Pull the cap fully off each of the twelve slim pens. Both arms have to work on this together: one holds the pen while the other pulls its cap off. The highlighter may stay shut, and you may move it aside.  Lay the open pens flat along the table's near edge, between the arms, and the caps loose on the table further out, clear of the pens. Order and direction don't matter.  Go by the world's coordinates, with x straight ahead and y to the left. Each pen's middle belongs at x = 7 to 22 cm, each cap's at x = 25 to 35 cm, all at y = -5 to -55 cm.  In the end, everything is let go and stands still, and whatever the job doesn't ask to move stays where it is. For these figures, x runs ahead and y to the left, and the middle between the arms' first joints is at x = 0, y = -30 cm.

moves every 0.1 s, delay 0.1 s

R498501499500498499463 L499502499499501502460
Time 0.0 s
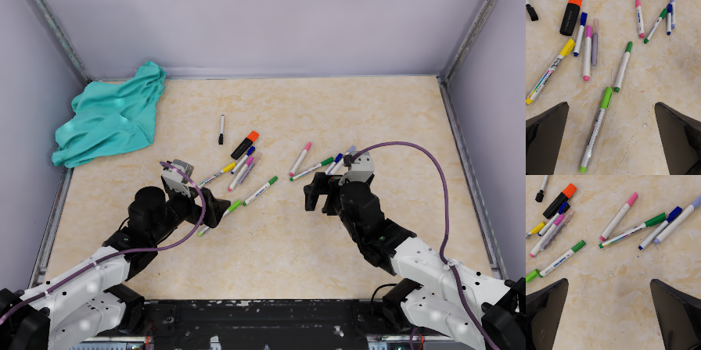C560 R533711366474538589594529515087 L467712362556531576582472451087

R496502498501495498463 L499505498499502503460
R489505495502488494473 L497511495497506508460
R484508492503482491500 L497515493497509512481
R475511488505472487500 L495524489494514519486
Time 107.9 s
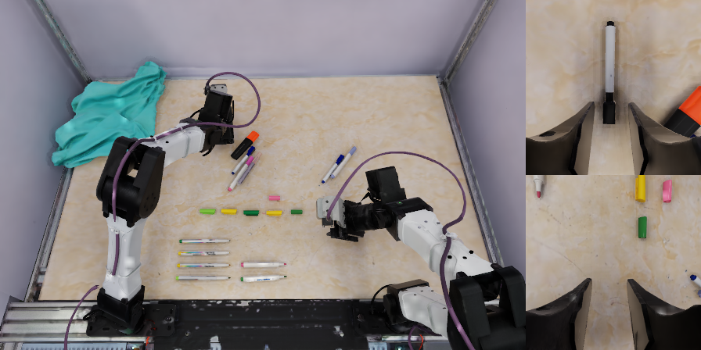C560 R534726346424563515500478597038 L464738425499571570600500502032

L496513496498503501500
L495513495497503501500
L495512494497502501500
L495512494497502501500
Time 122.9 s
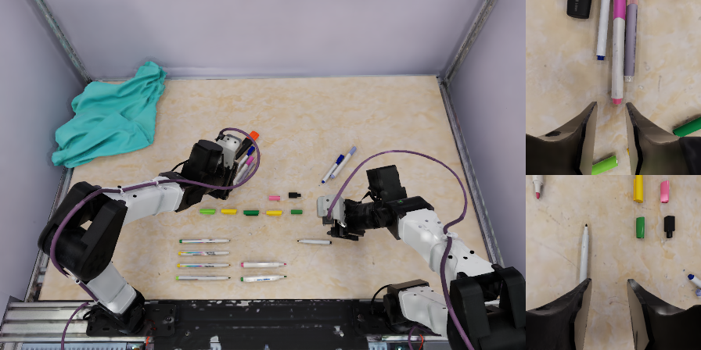C560 R534725346424563515501478598038 L471735382532573560588501453027

L506514506501503499500
L505514504501503499500
L504514502500503500500
L502514500
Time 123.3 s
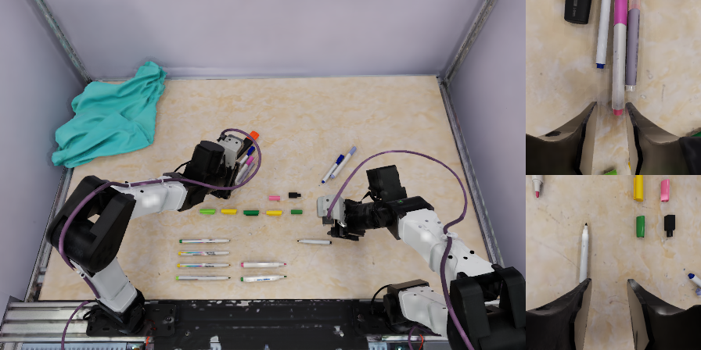C560 R534726346424564515501478598038 L473738384533572562588500453027

L501513498499503501500
L500511497499503501500
L500511496499503501500
L499512495498503501500
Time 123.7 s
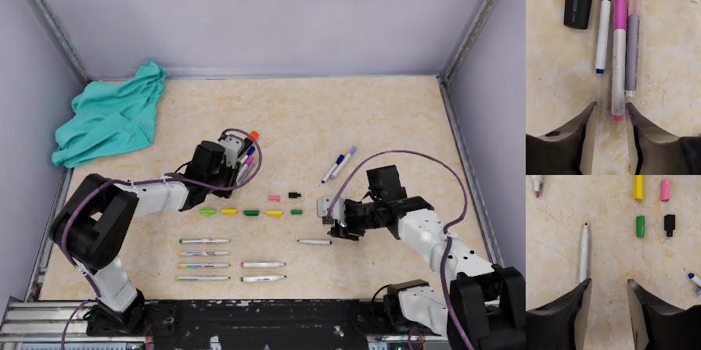C560 R534726347424564515501478598038 L473738385533571562588500453027

L499512495498503501500
L499510496498502501500
L500507497
L500503499
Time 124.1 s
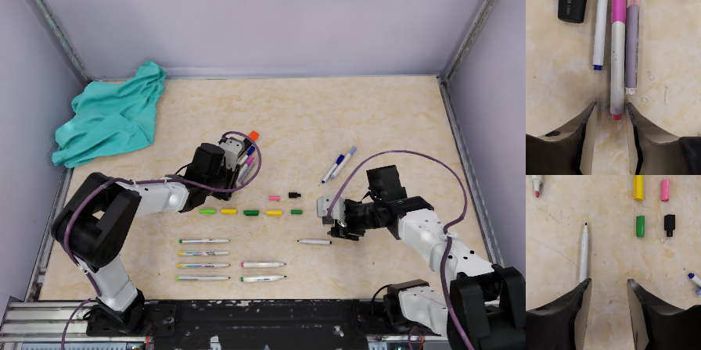C560 R534726347424564515501478598038 L473740384534571561587500451027

L500503498
L499503498
L499503498
L499503498
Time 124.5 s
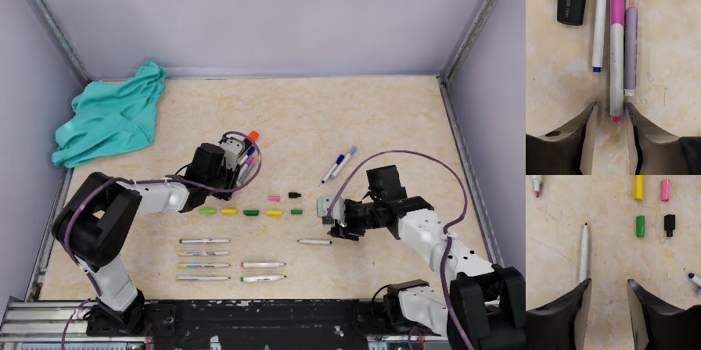C560 R534726347424564515501478598038 L473740384535571561587500451027

L499503498
L499503498
L499503498
L499502498
L499503498
L499503498
L499502498
L499502498
L499502498499500501473
L499502498499500501473
L498502498499500501483
L498502498499500501488
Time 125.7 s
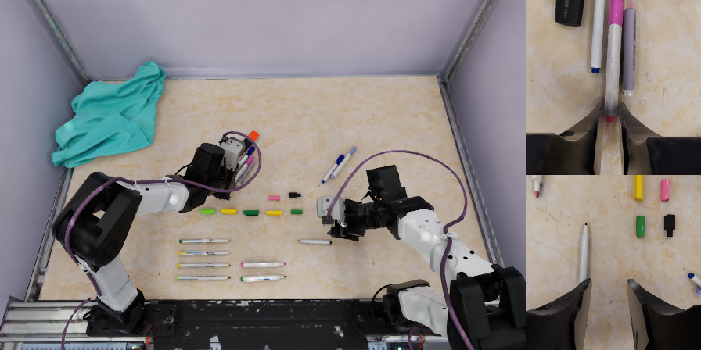C560 R534726347424564515501478598038 L473740384535571561587500450013

L498502498499500501488
L498502498499500501488
L499483500
L500464502501500500490
L503451499500502500490
L506439497501505498490
L517431493503513495490
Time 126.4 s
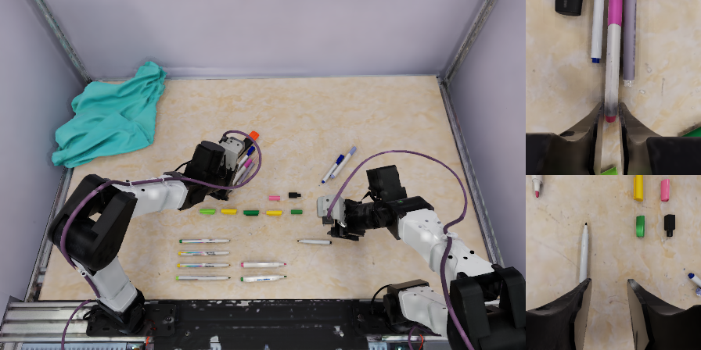C560 R534726347424564515501478598038 L472738382533575557587500450012

L526428487503520493490
L536442473500531491490
L543456461497540490490
L549469451495547490490
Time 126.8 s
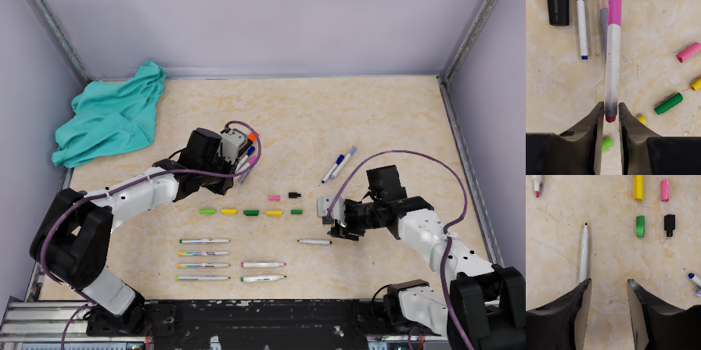C560 R534726347424564515501478598038 L475726377543576549578496437012

L552473445494550489490
L553475447494550487490
L553479448494550486490
L547490453494545487490
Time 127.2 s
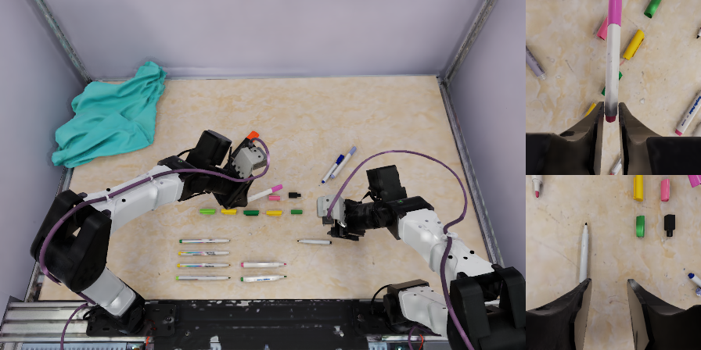C560 R534726347424564515501478598038 L487724362561577517545484412012

L540497458495540488490
R496500500 L532498469497530489490
R492500500 L527497481500522489490
R482500500 L522489491502514489490
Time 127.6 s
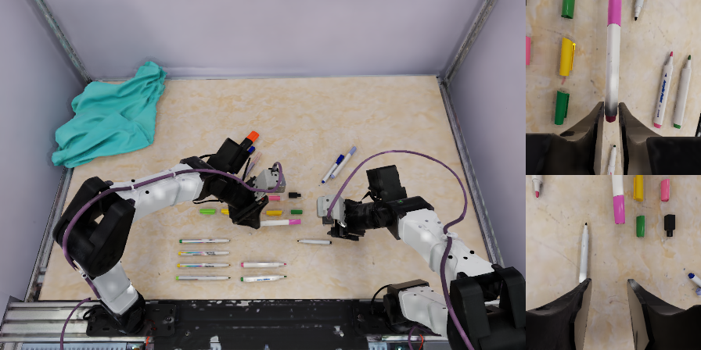C560 R534726346424564515501478598038 L494730349565575487513473404012

R473500502 L520483498503509489490
R467500503 L518479501504506490490
R466501505500503500500 L517479502504505490490
R473503507500504500500 L517479503503505491490
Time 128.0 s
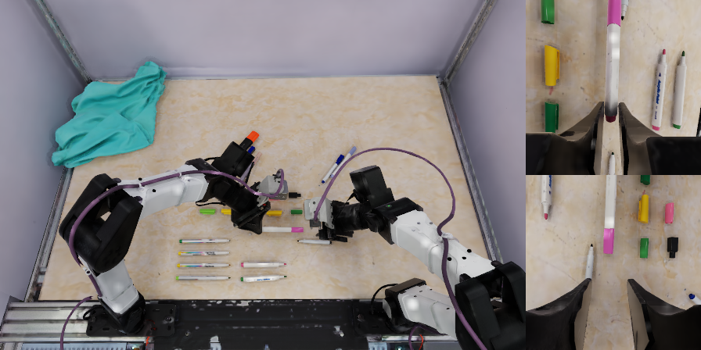C560 R526725345424564512496478597038 L495732347565574483506472404012

R479504509500505500500 L517479503503504491490
R488502510501505500500 L516480504503504492490
R493500509501505501500 L511485503503502494490
R496500508501504501500 L506490502502501496490
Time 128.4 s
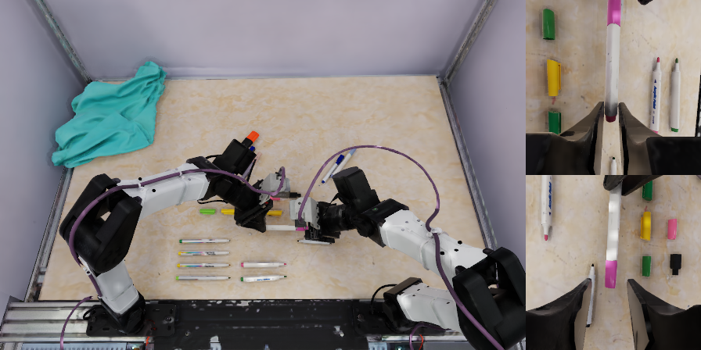C560 R520726345424564512498479598038 L499728347568571481502473404012

R497500507 L502494502
R497501505 L501495502
R497501504 L500496502
R498501503 L500496502
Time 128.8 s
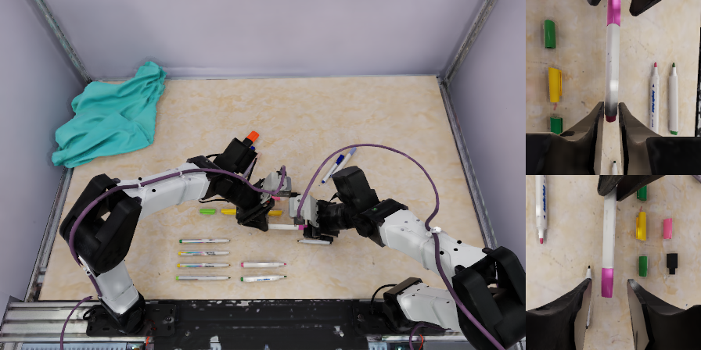C560 R519725346424564514500479598038 L500727347569569481500473404012

R499501502 L500497502
hold
hold
hold
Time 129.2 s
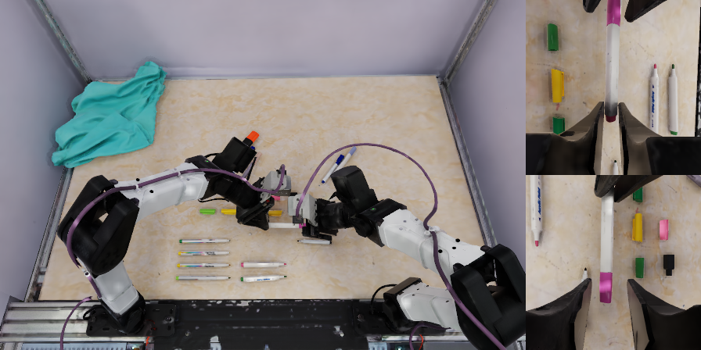C560 R519725347424563515501478598038 L500726348570569482500474403012

hold
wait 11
R500501498500499500490
R500501496500499499490
R500501497500499499464
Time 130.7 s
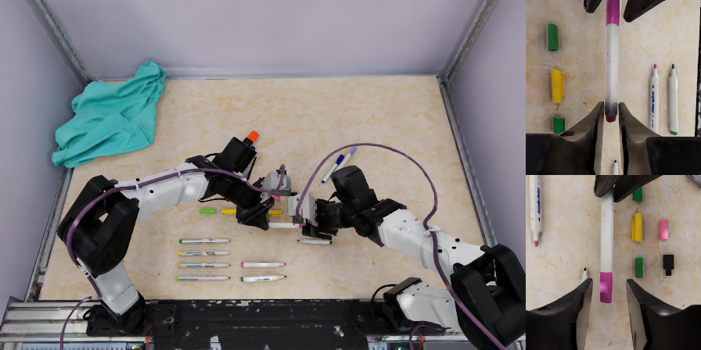C560 R519725347424563515501478598033 L500726348570569482500474403012

R500501497500500500471
R500500498500500500482
R501500498500500500490
R501500498500500500490
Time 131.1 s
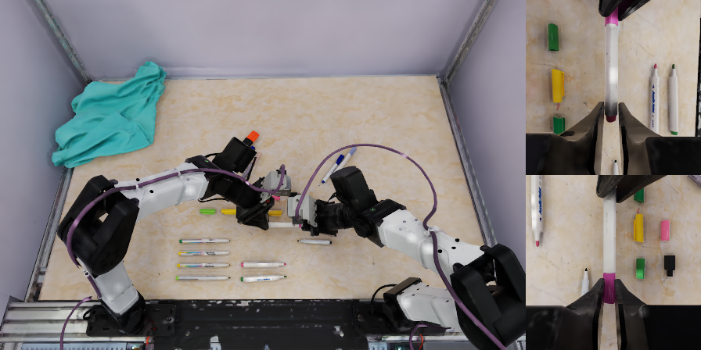C560 R519726347424563515501478598011 L500726348570569482500475403012

R501500498500500500490
R508500498 L492501500
R515500498 L484501500
R523499499 L477502499
R528500498 L468503498
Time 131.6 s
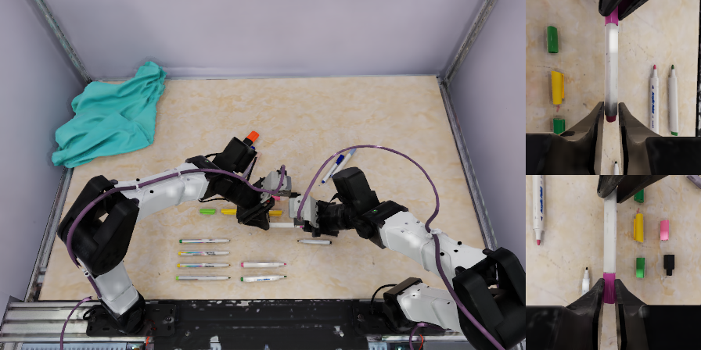C560 R519725346423562515500476597011 L501726348571568481498476403012

R534504496497500497490 L457506496498499504490
R539508494496501495490 L447513493496498507490
R537513495493503492490 L447517488495496511490
R526513497491502492490 L456516484495496511490
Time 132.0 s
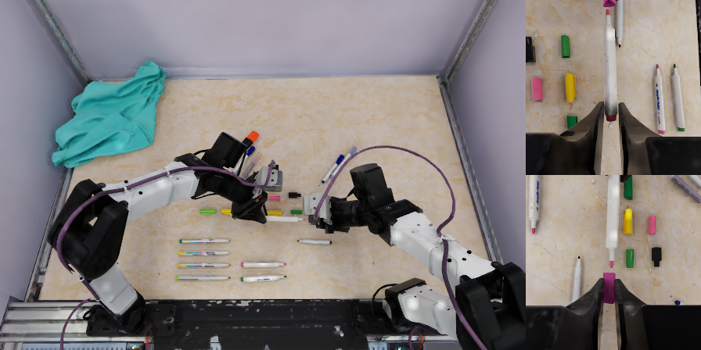C560 R527723348421559517502474597011 L495723351575565484497480402012

R507504508491498497490 L481505475502501506490
R500499522490497499490 L492502469507503503490
R497495536489498501490 L494510463511502502490
R495494542488498502490 L496517464514501501490
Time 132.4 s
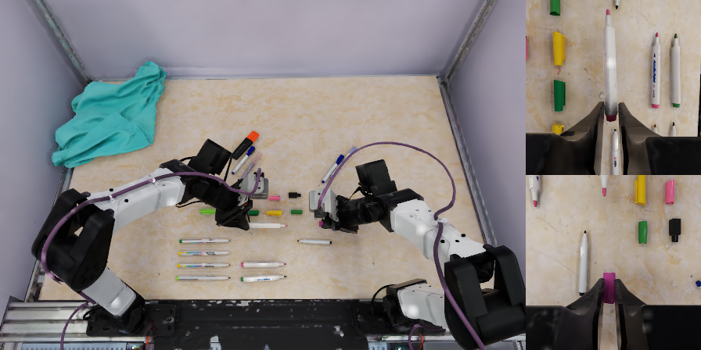C560 R531727350426566510502486599011 L488725345571570487500482402012

R494503536489498504490 L498523473514499501490
R494511530489498504490 L500525481513498500490
R495517518491498504490 L501523492510497499490
R495517514494498504490 L501522496507496499490
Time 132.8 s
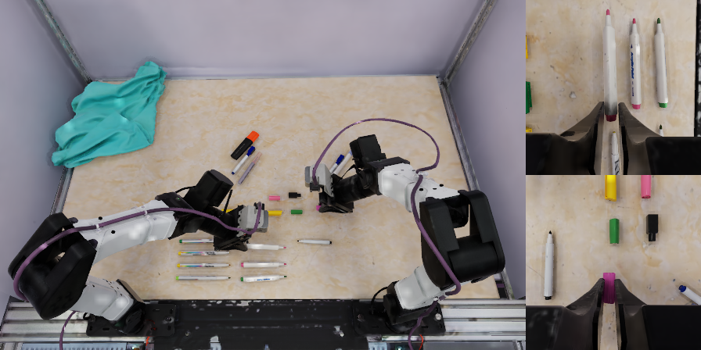C560 R530731360427568502502499600011 L487731335569572493497494400012

R495512511498498505490 L501518500505497498490
R496509511501499506490 L502518501503497498490
R495505513503499506490 L500518499
R496504511503499506490 L499519497
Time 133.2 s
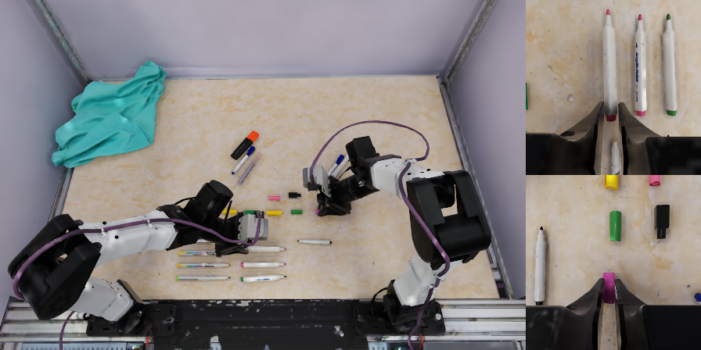C560 R530738361427569498501505600011 L488735336570571499499500400012

R496502508502499505490 L497516495
R496500505501499505490 L497512495
R497499504501499505490 L497510494
R497499503500499505490 L496510493
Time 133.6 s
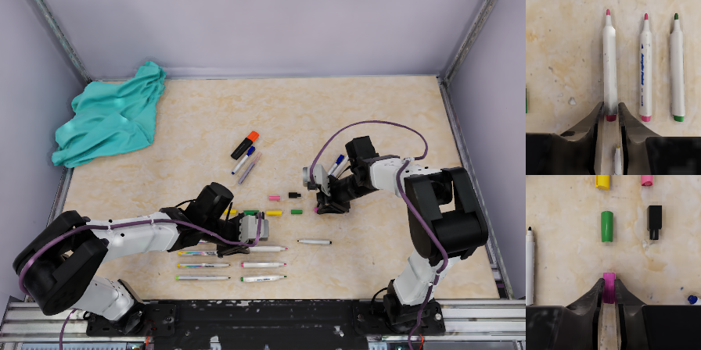C560 R530739363427568499501503600011 L488737336571570501499501400012

R497499502500499505490 L495511493498500502490
R497499502500499504490 L495511492497500502490
R498499502500500504490 L495510493497500503490
R498498501 L497506495
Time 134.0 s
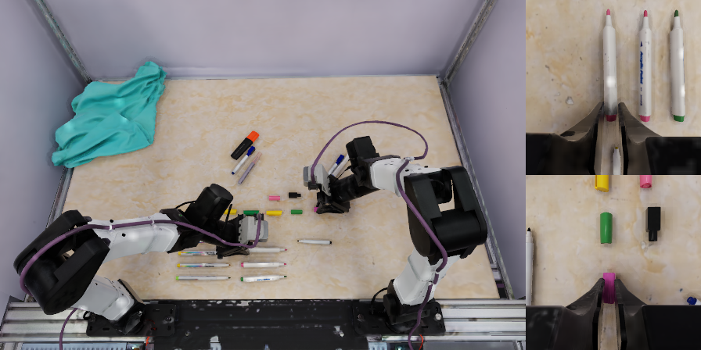C560 R530739363425567499501503600011 L488738336571570500500501400012

R499498501 L497505495
L496505495
L496505496
L496505496
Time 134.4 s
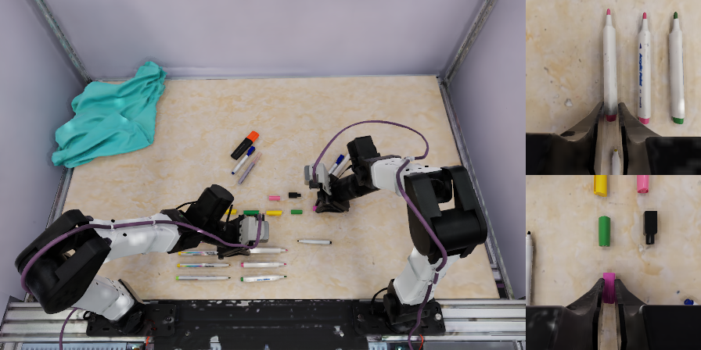C560 R529738364424565499500502600011 L488739336571570500500501400012

L496505496
L496504496
L496504497
L496504497
L496504497
L496503497
L496503497
L496503498
L497502498
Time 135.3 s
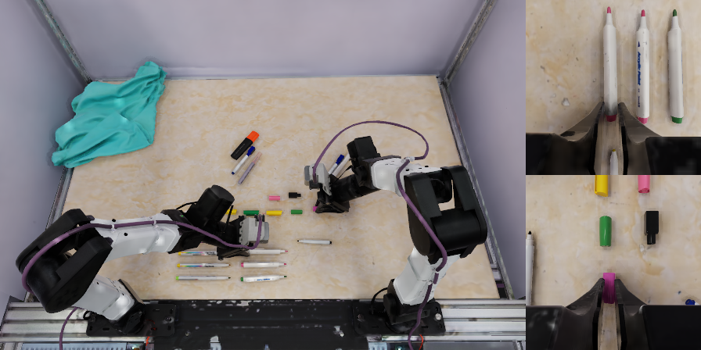C560 R529738363424565499500502600011 L488739335571571500499500400012

L497502498
L497502499
L498502499
L498501499
R500500501500500499514 L498501500500500500514
R500500500500500499514 L498501500500500500512
R500500500500500499513 L499500500501500500511
L503497506503499498500
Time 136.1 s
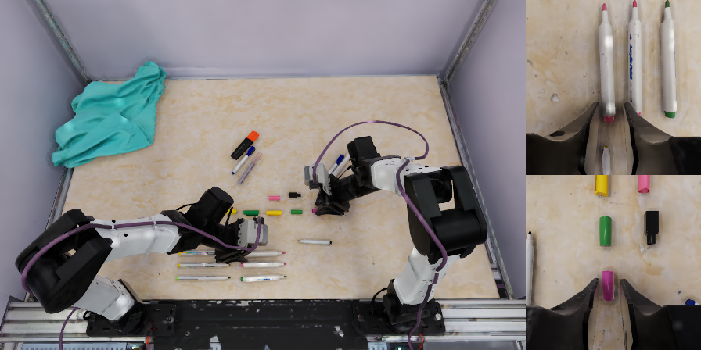C560 R529738363424565499500502600023 L487740333569572497499497400022

L503497506503499498500
L503497506503499498500
L503497506503499498500
R500484507503500500500 L508478511505499496500
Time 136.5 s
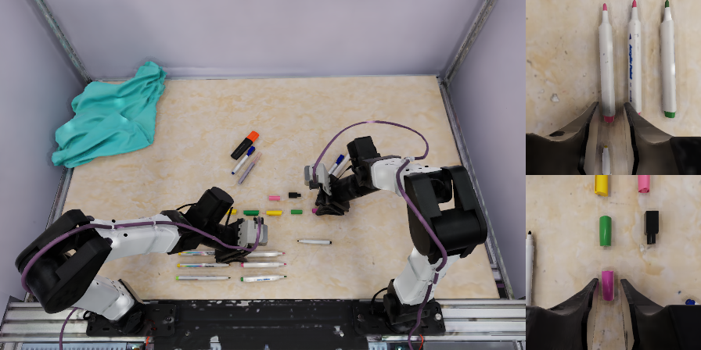C560 R529738363424565499500502600024 L487740333569572497499497400023

R499468512506500501500 L513459516508499493500
R499451508507500501500 L512447520508497493500
R499438505508500501500 L517435527509495491500
R502451489508500500500 L520436544510487489500
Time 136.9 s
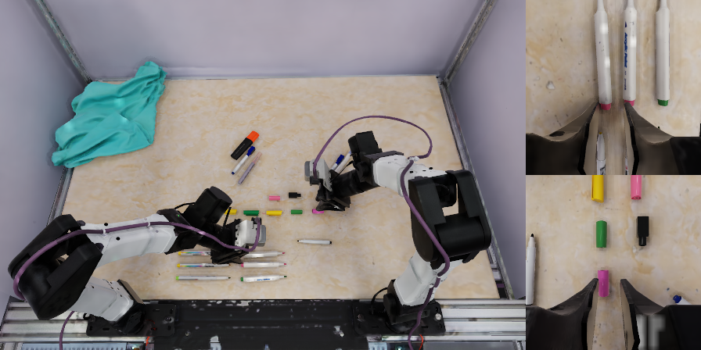C560 R529732365424565501501499600024 L484737332566575497501496400023

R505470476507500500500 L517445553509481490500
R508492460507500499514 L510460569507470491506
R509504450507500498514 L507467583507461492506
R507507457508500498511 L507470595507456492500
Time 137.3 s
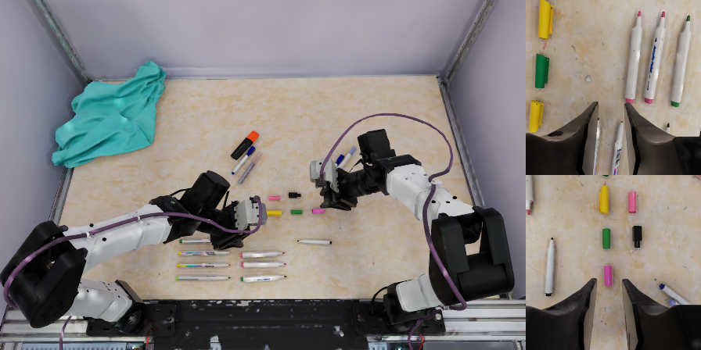C560 R531722358423564508501489599032 L483730342564577509518497402026

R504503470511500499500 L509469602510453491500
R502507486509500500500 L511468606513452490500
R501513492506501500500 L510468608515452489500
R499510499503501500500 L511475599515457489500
